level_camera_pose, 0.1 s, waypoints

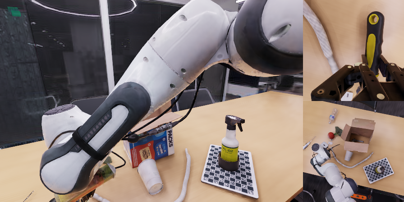R -235 465 344, -2 100 1, -71 0 -71, 25. Camera 512, 0 30 95, 100 2 0
R441616336498600501429500429025

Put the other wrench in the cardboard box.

R445594337500600500429500430000
